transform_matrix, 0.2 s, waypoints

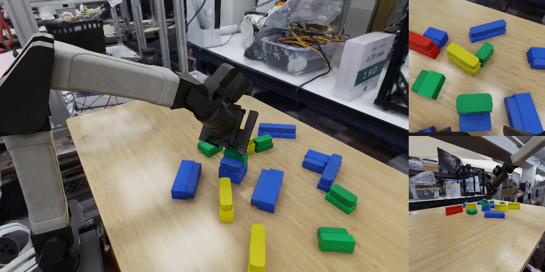R 436 57 115, 59 39 -71, 56 -83 2, 74. Camera 161 -406 514, 34 76 -55, 90 -43 -5
matrix: 0.581 0.557 0.593 0.436 0.403 -0.830 0.385 0.057 0.707 0.015 -0.707 0.115; gripper: 0.074

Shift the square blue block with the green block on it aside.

matrix: 0.570 0.591 0.571 0.441 0.424 -0.806 0.412 0.064 0.704 0.007 -0.710 0.103
